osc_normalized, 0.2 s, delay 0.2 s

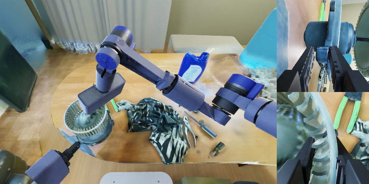R 427 141 168, 21 28 -94, 71 -71 -5, 16. L 296 242 63, 85 -48 -22, 19 -11 98, 15. Base. Head 0 52. Camera 133 0 612, 63 -2 -78, -1 -100 1

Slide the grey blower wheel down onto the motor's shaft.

[0.005, -0.005, -0.087, -0.002, -0.002, 0.000, 1.00, 0.001, 0.003, 0.000, -0.003, 0.002, 0.003, 0.88, 0.000, 0.000, 0.000, 0.000, 0.000]
